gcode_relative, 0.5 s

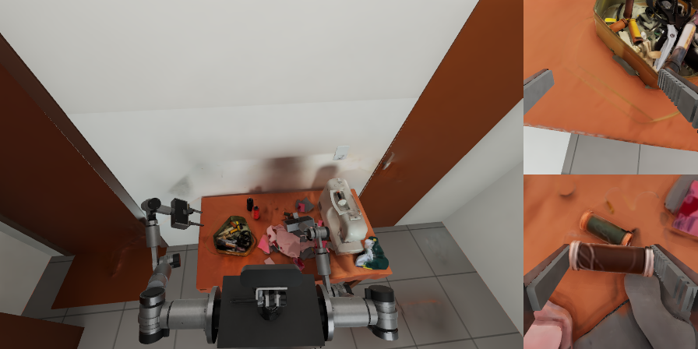R 566 -176 53, 69 16 -71, 23 -97 0, 58. L 509 364 152, 17 -66 -73, -97 -25 0, 79. Camera -113 31 1274, 65 -2 -76, -1 -100 1

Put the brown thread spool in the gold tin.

T1 G91 G1 X-16.6 Y-3.7 Z20.3 A0.0 B0.0 C0.0 S42.7
T2 G91 G1 X0.0 Y0.0 Z0.0 A0.0 B0.0 C0.0 S79.5
